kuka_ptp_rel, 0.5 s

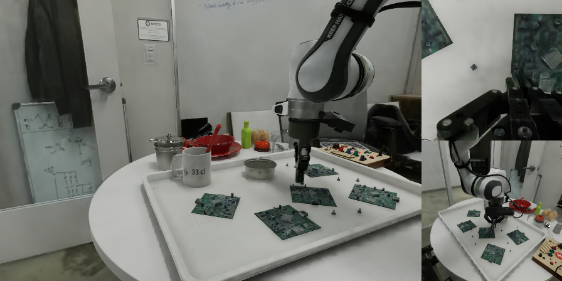R joints -13 32 10 -124 -12 155 -40, 555 -16 35, 0 0 -100, -73 69 0, 1. Camera 129 497 305, 84 -47 -25, -49 -87 -2

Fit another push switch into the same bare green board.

PTP_REL {A1 0.18, A2 0.89, A3 -0.27, A4 0.28, A5 -0.26, A6 0.66, A7 0.16}
GRIP(0.0)
